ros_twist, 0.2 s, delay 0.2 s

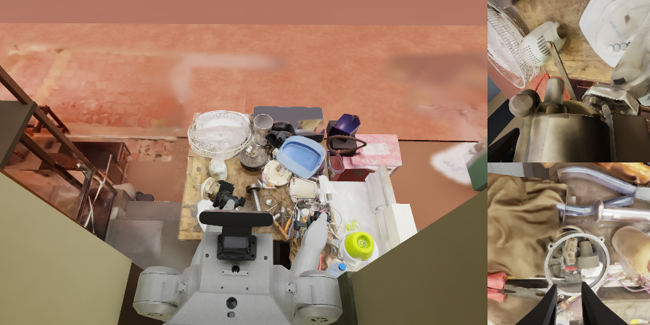R 382 -344 116, 1 7 -100, 100 -5 1, 20. L 493 111 339, 55 26 -79, -83 30 -48, 80. Camera -106 -38 1623, 51 3 -86, 2 -100 -2

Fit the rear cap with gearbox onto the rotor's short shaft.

right_twist: {linear: {x: 0.000, y: 0.000, z: 0.000}, angular: {x: 0.00, y: 0.00, z: 0.00}}
right_gripper: {position: 0.020}
left_twist: {linear: {x: 0.000, y: 0.001, z: 0.000}, angular: {x: -0.02, y: 0.01, z: -0.04}}
left_gripper: {position: 0.090}
